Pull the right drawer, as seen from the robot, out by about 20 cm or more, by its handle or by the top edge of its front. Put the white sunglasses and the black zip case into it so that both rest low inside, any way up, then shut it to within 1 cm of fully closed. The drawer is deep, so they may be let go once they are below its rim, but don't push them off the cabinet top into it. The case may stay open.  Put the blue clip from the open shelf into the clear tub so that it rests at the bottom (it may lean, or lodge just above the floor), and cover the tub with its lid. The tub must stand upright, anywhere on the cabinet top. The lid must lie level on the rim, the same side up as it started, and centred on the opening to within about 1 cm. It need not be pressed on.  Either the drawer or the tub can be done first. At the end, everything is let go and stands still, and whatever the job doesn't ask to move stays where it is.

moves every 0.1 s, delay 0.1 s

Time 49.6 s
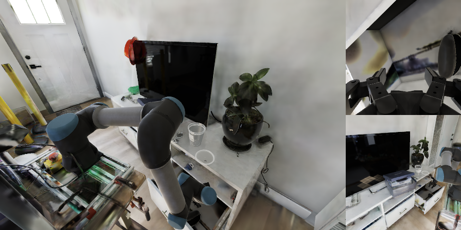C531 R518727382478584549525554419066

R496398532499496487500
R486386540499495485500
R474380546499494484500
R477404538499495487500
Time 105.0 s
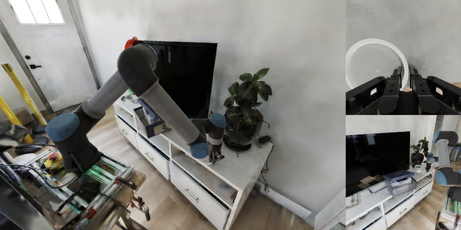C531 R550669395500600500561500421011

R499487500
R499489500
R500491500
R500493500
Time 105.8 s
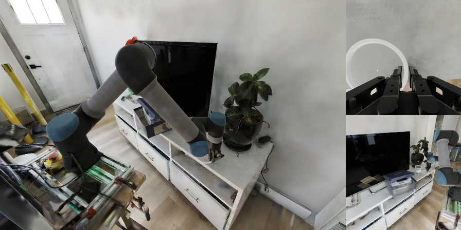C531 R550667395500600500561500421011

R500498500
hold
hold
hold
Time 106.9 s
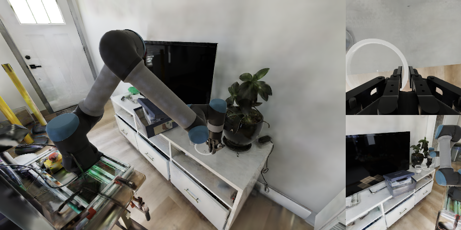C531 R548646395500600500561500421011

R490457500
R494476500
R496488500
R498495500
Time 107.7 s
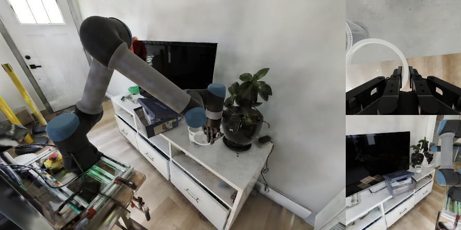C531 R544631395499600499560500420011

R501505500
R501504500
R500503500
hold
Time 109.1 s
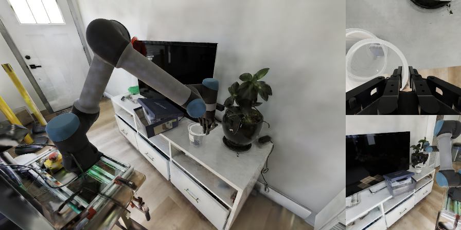C531 R542631418499600499560500420011

R495499523
R498500511
R499500505
hold
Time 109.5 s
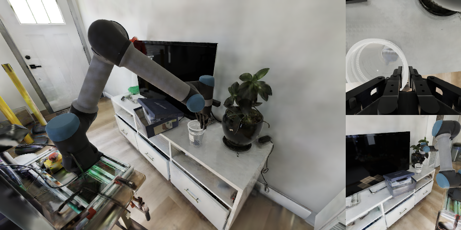C531 R540631427499600499560500420011

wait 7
R500502498
R500504499
R500505499
R500505499
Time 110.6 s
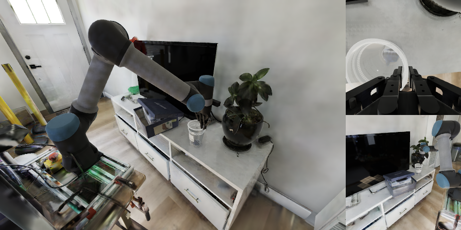C531 R540631427499600499560500420011

R500506499
R499506499
R499506500
R499506500
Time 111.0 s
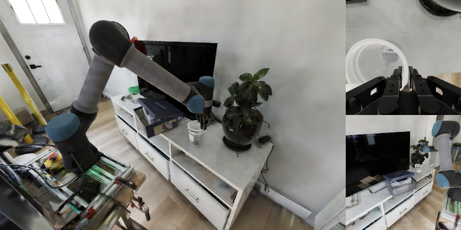C531 R541632427499600499560500420011

R499506500
R499504500
R499504500
R499504500
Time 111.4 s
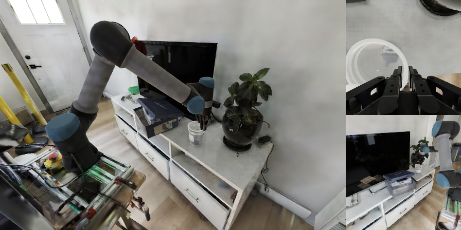C531 R541633427499600499560500420011

R499504500
R499504500
R499504500
R499504500
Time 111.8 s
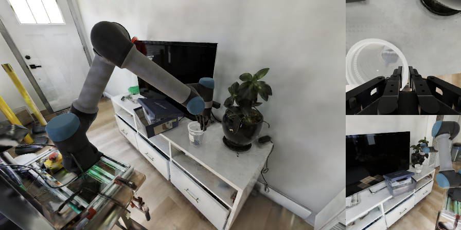C531 R541634427499600499560500420011

R499504500
R499504500
R499503500
R499503500
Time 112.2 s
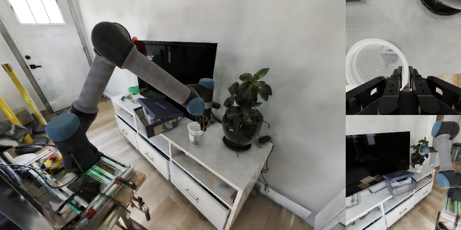C531 R541635427499600499560500420011

R499503500
R499503500
hold
hold
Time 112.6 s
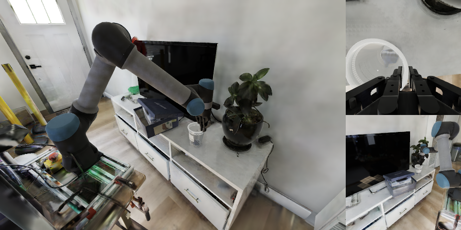C531 R540635427499600499560500420011

hold
hold
hold
R500500500500500500515
R500499500500500500515
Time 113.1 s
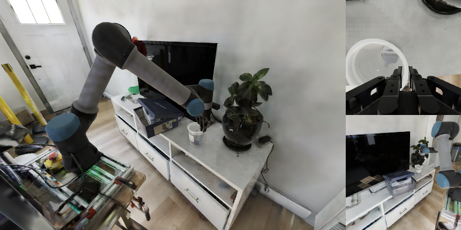C531 R540636427499600499560500420011

R500499500500500500515
R500498500500500500515
R500492500500500500510
R500486500
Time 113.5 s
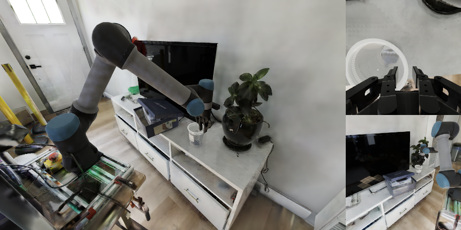C531 R540636427499600499560500420026

R501486500
R501481500500500499540
R502478500500500499540
R502479500500500499540
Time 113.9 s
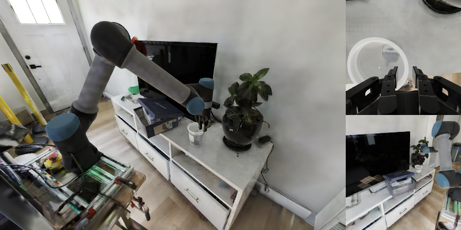C531 R540634427499600499560500420026

R502476500500500499540
R503474500500500499540
R503476500500500499532
R503475500500500499519
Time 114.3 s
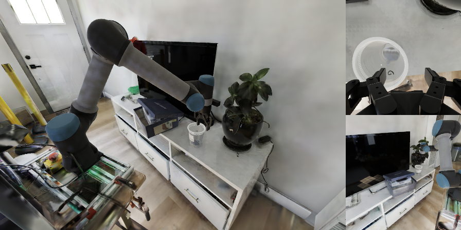C531 R540630427499600499560500420066

R502474500500500499519
R502476500500500499511
R502474500
R502473500
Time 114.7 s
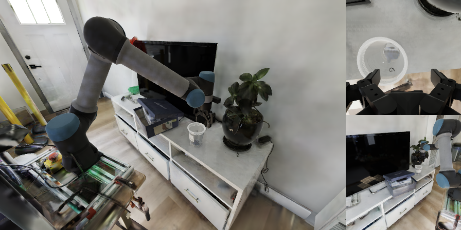C531 R540625427499600499560500420085

R502475500
R502480500
R502485500
R502490500
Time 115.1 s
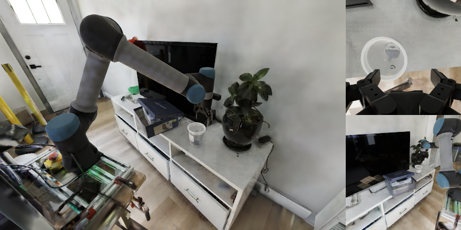C531 R540621427499600499560500420085

R503492500
R502494500
R502496500
R501498500
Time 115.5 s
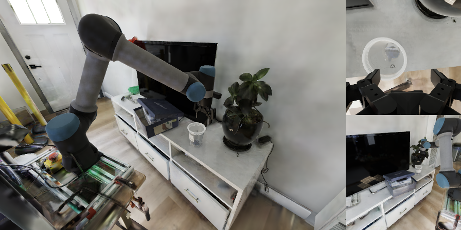C531 R540619427499600499560500420085

hold
hold
hold
hold
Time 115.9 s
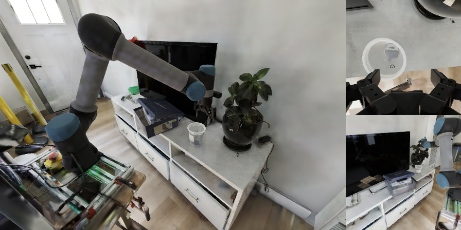C531 R540618427500600499560499420085

hold
hold
hold
hold
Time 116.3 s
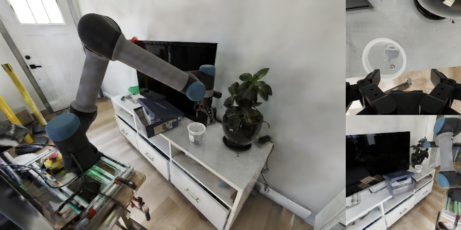C531 R541618427500600499560499420085

hold
hold
hold
hold
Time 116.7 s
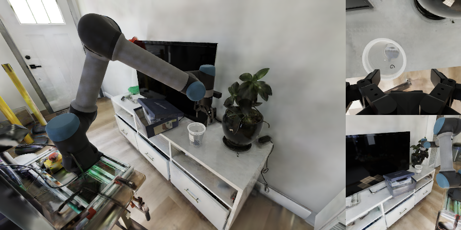C531 R541618427500600499560499420085

hold
hold
hold
hold
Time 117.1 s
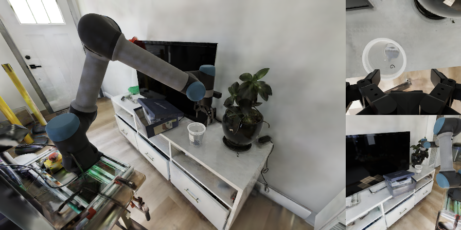C531 R540618427500600499560499420085

done
